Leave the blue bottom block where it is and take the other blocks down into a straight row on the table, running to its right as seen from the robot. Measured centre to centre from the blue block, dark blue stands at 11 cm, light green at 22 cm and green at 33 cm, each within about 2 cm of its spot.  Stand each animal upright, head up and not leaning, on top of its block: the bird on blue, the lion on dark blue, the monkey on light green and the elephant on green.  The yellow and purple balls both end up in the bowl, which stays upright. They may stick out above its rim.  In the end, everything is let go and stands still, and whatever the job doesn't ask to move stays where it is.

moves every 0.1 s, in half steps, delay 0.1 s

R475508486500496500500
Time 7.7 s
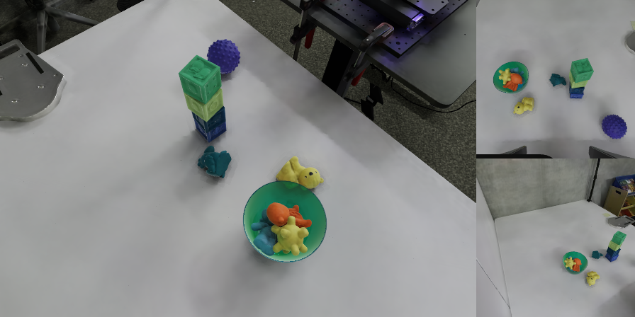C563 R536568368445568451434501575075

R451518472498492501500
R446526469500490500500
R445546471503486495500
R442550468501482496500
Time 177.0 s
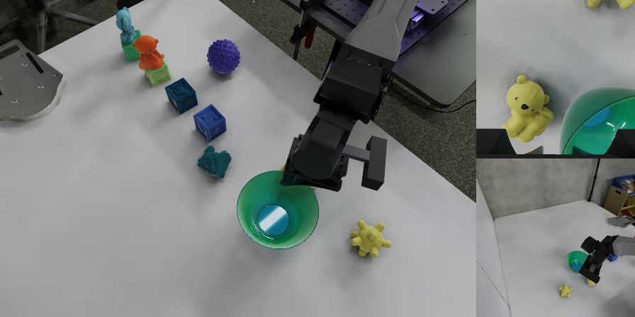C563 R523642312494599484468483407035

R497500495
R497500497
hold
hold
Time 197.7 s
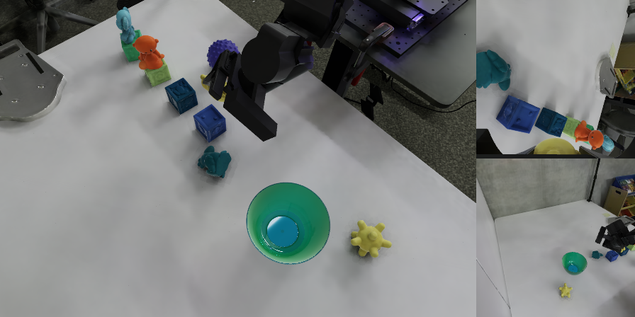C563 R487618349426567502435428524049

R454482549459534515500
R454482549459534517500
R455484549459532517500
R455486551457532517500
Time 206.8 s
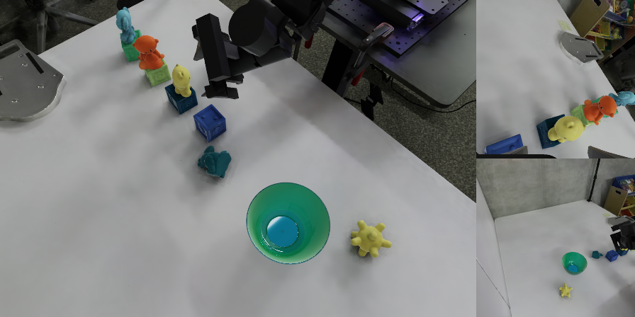C563 R481622357414550508480452585072

R512530433473524502500
R517536428473526502500
R511532435475524502500
R515534428472524506500
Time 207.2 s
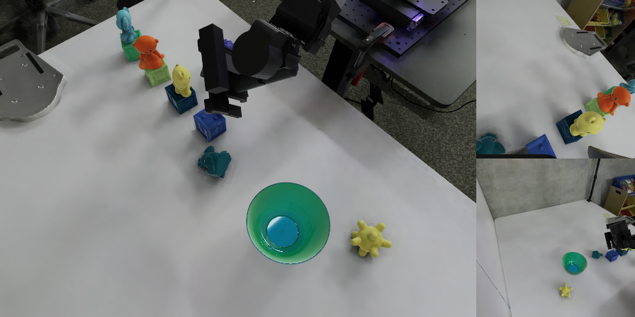C563 R484623347415552512489461592072

R518536426470526505500
R516536434472526506500
R520542433473524508500
R519544439475524509500
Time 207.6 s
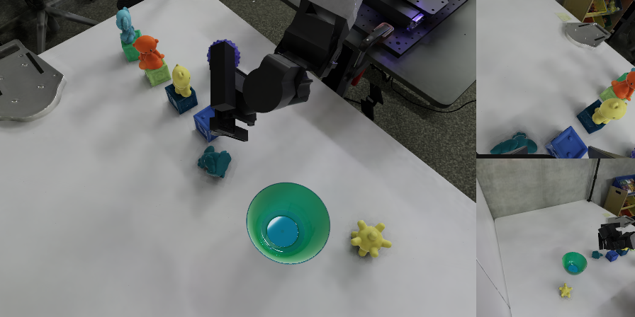C563 R488626336416552515499472596072

R517546444477522509500
R513542456480518508500
R508540465482516506500
R505538470486514505500
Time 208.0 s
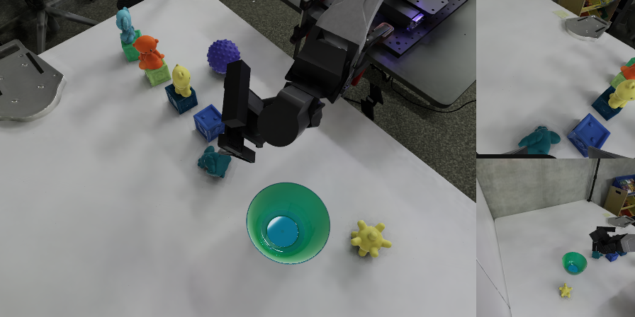C563 R492629328416551517509482598072

R502538474488512505500
R506538477491508504500
R507538481493506503500
R504536482495506503500
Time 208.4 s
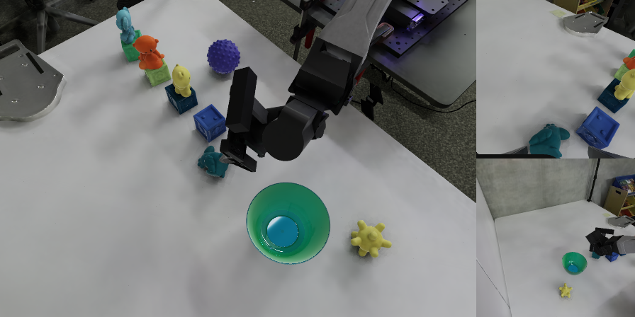C563 R494631325415550518514488598072

R504536482495506503500
R504536482495506503500
R504534484
R500532490
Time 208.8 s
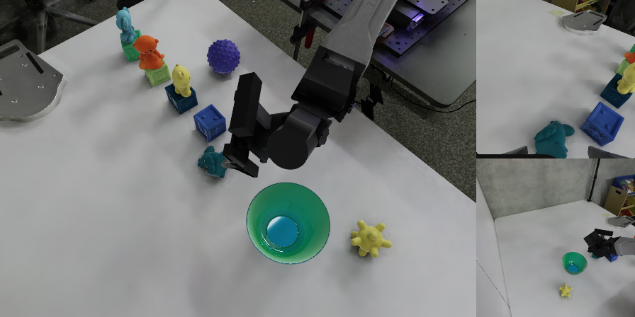C563 R495633323415549519517491598072

R499528494
R499528496
R499528496
R499528496
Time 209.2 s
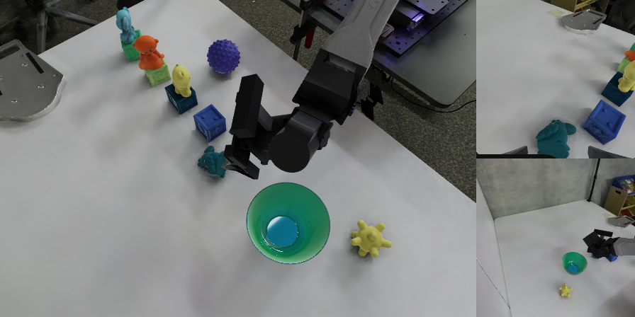C563 R495633322415549519518492598072

R501524496
R500516498
R499504496
R497496495
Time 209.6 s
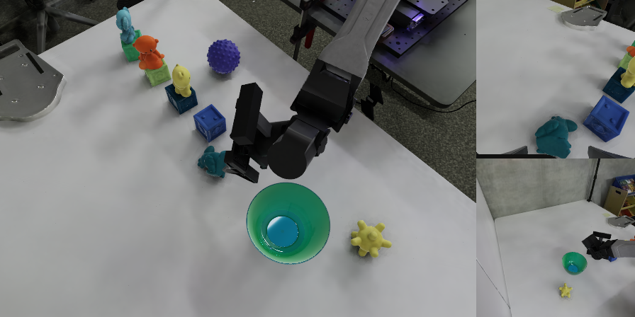C563 R495637322415549520518490598072

R499496498
hold
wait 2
R485524503504500499500
R472542506506498499500
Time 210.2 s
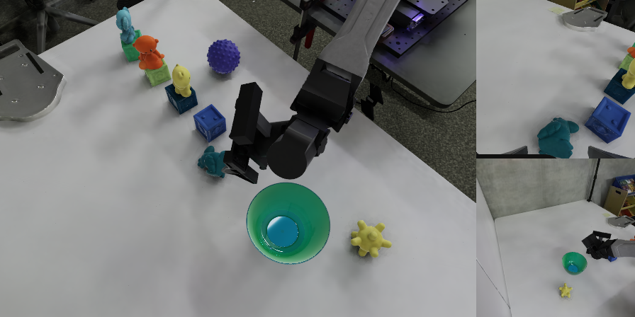C563 R494637322415549520518492598072

R467552509509498498500
R474552516511498496500
R472540516509500496500
R472528512
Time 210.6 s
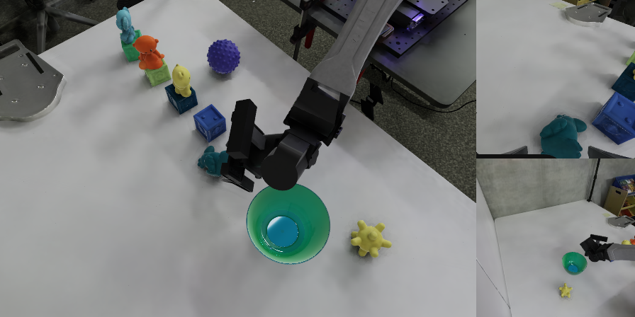C563 R492645321415549520517489598072

R477520509
R483514510
R483514510
R482516508
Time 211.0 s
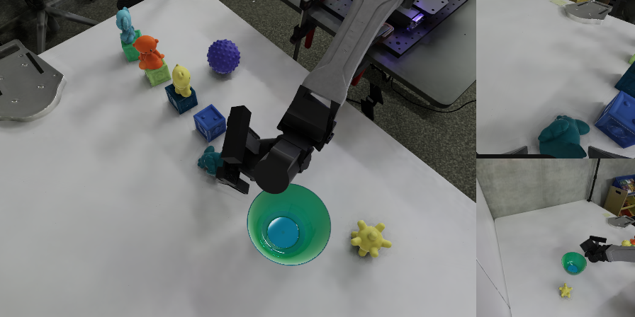C563 R491649321415548521517488598072

R481518510
R483520510
R485518511
R486512509
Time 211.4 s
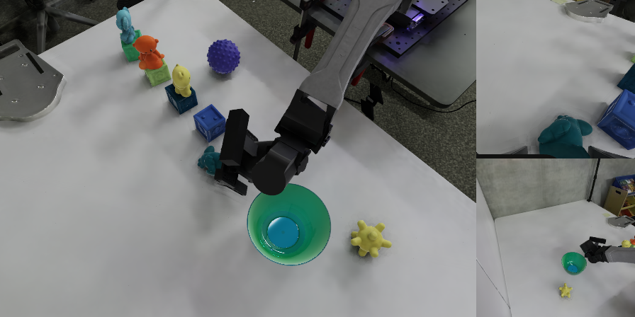C563 R490651322415548521517488598072

R486506507
R486502505
R486500507
R488502507
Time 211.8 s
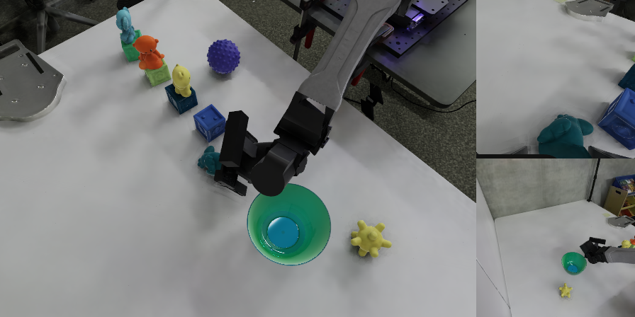C563 R489652322415548521517488598072

R490504508
R495504503
hold
R503502497
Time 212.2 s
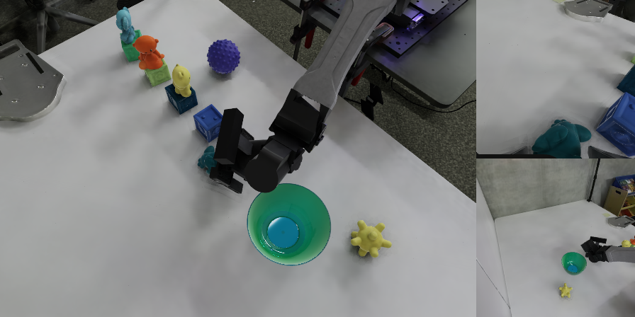C563 R488652323415549522518487598072

R503500497
hold
hold
R500500498500500500495
R500500498500500500495
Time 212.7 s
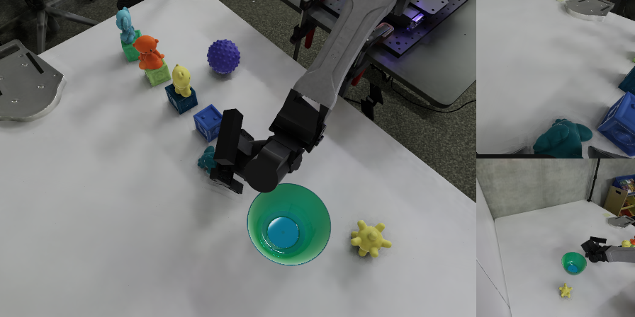C563 R488652323415549521517487598072

R500500498500500500495
R502500500500500500490
R501502502500500500495
R501502502502500500490
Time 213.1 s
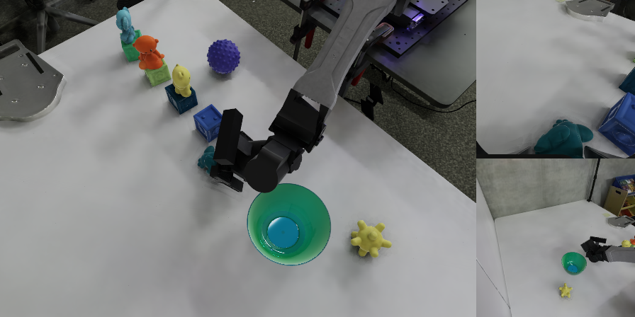C563 R488652323415549521517487598058

R501502502502500500490
R501502502502500500490
R501502504502500500490
R501502504502500500495
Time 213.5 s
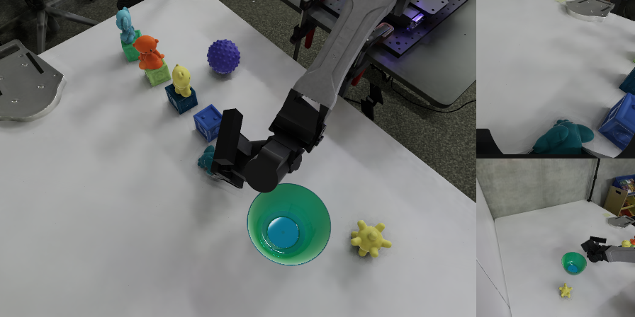C563 R487652323415549521517488598048

R501502504502500500495
R503504505502500499495
R503504505502500499505
R503504505
R503504505
hold
R501502502
R501502502
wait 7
R498490500498500501500
R497478495
R494464492495500505500
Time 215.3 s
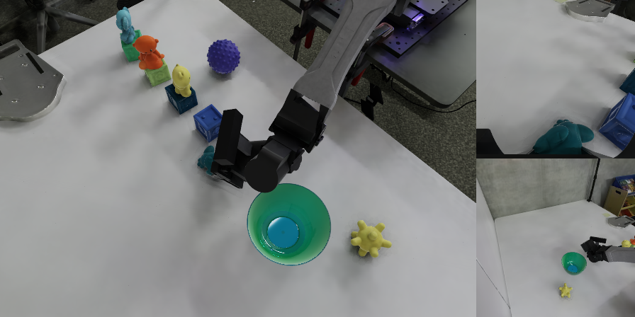C563 R487652323415548521517488598047

R491448486493500504500
R487438485490500506500
R482426479488500507500
R481420475486500509500
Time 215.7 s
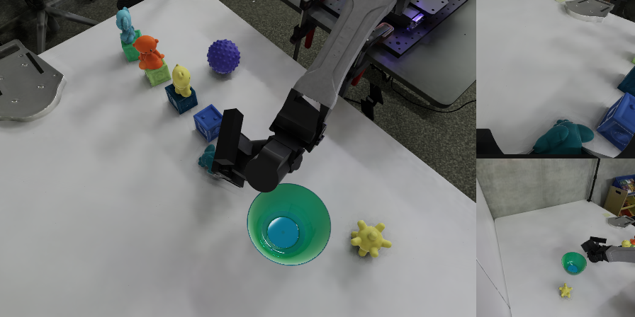C563 R488652323415549521517486598047

R480414473485500511500
R478414470483500512500
R478416470483500512500
R480418473483500510500
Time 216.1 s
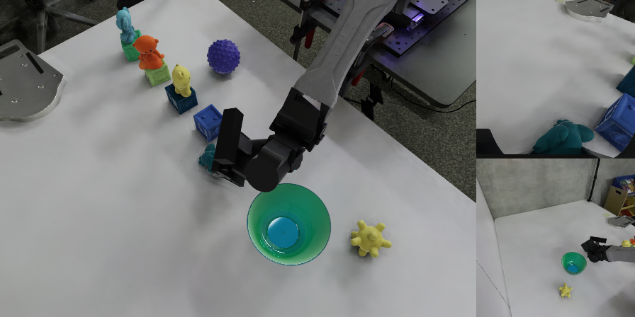C563 R488651323416549522517486598047

R480422473483500510500
R480424473483500510500
R480424473485500511500
R481430475485500511500
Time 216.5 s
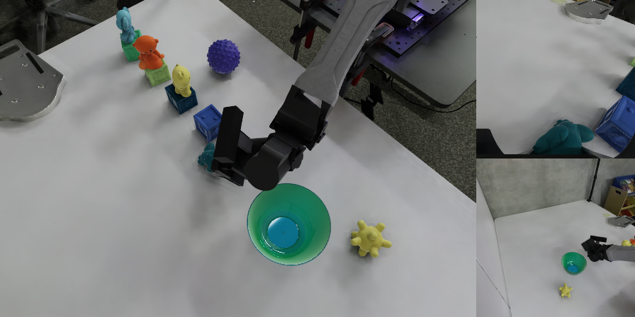C563 R487649323415548521517487598047

R484448480488500507500
R492474490495500503500
hold
R500510500
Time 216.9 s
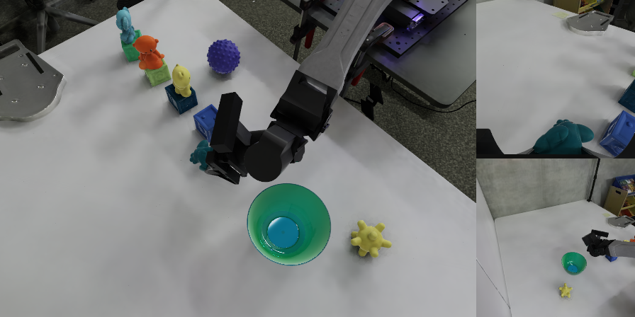C563 R485640320413546518517494598047

R499508498
R498508500
R500512500
R503518503
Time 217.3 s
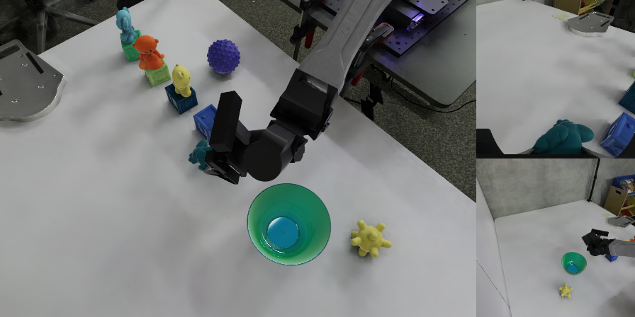C563 R485639319413546518517494598047

R503518505
R503518505
R503518505
R503518505
R503516505
R501514502
R501508502
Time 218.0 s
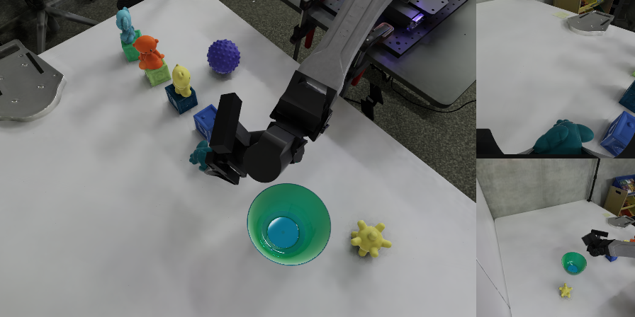C563 R485640319413546518517494598047

hold
hold
hold
R506480501501494496500
R512462503504488493500
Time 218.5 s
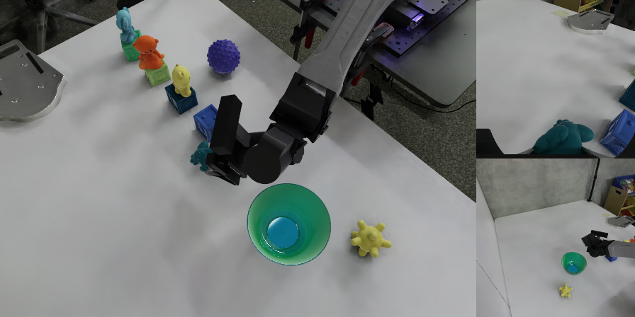C563 R485641320413547518517493598047

R525460508512478484500
R531442507515470481500
R533428502515466479500
R535426500515462479500
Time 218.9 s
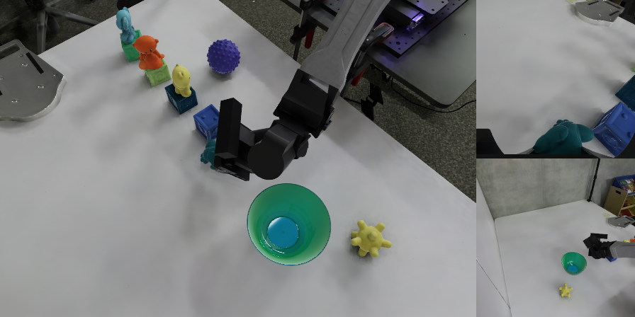C563 R491644323417554514506483598047

R538438503516460477500
R543452508518458476500
R546460513519456474500
R546462515519456474500
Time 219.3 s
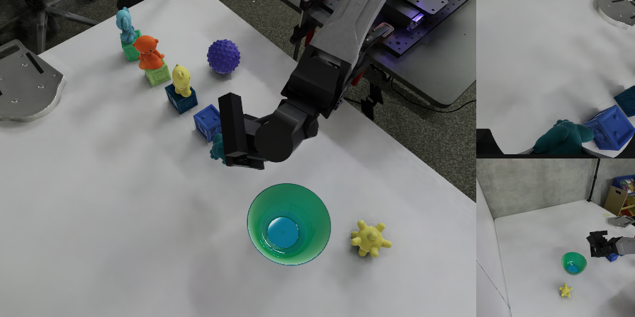C563 R497639324424564505485474595047

R540460522516456475500
R533456526514456475500
R527456535514454475500
R523458540512454474500
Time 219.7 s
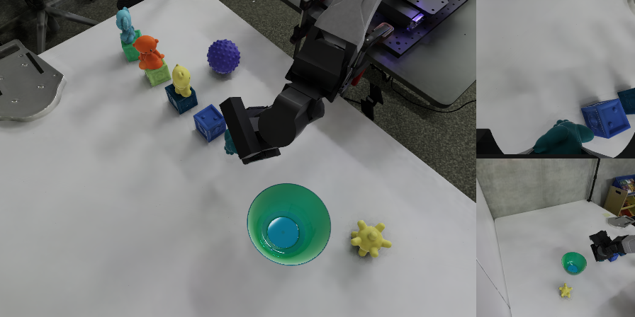C563 R503639329435576498461469587047

R524460545512452474500
R524464547510452474500
R524466545506450473500
R527468543504450474500
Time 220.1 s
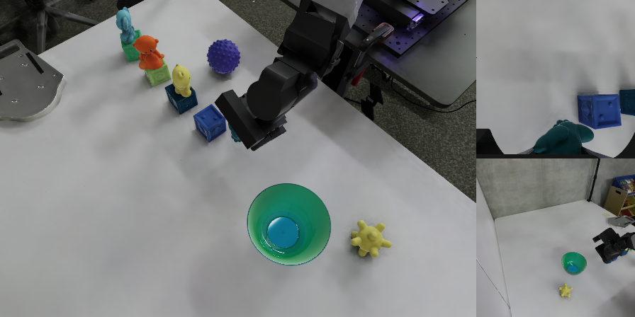C563 R506638338449586493440470574047

R527468541502448476500
R528470537500448475500
R529470534495446476500
R529472532491446477500
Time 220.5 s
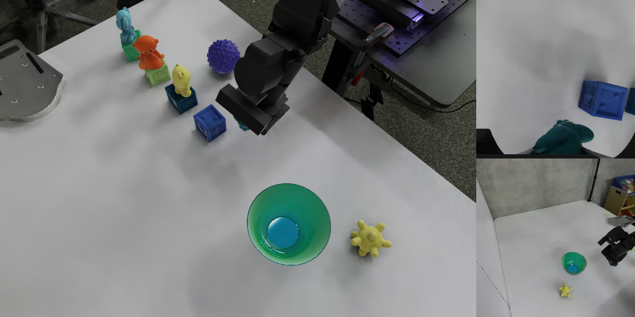C563 R509638346465593486421479558047

R530474530487446476500
R531476526485444478500
R530478521480444481500
R530478520477446482500
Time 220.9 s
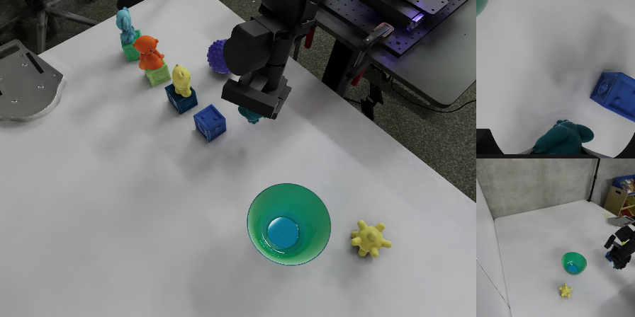C563 R513639353484596477408494538047

R529478515473446483500
R526478510470448487500
R525478506465448490500
R524476504463450491500
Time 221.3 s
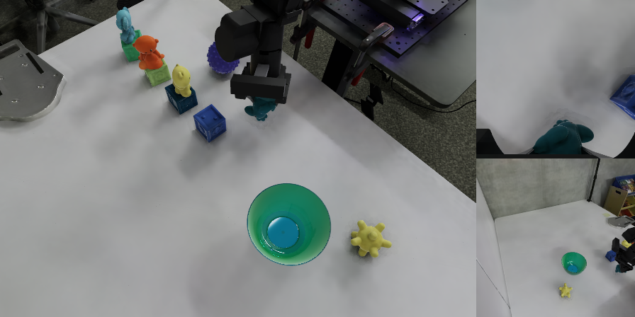C563 R516641357502594465402508516047

R523476499459452492500
R519476496456454496500
R518480494453456497500
R520484494453458499500
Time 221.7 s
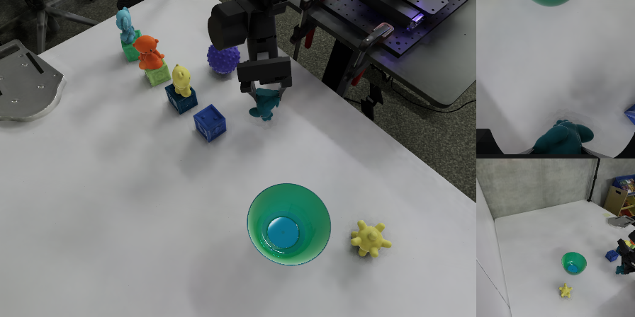C563 R518641359516585450401515494047

R516488492451462501500
R518494492451466501500
R518500492449470500500
R518506494449472500500
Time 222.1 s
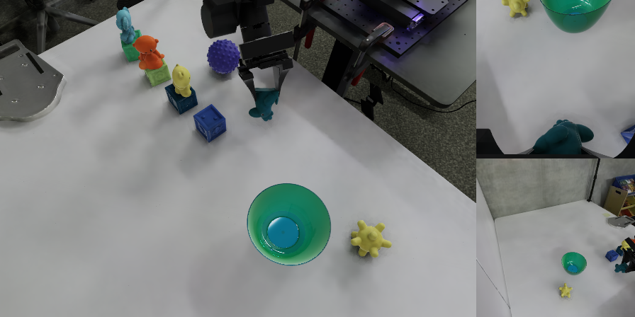C563 R516639358524572435404510475047

R514510495448476504500
R504510493447478508500
R504512491459484509500
R505514489474490506500
